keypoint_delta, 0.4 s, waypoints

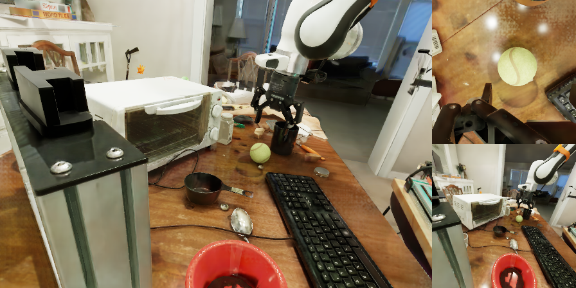R 186 257 660, -7 100 3, 77 8 -63, 88. Camera 375, 4 44 90, 100 -10 0

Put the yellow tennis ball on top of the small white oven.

R496511504495498500496501501
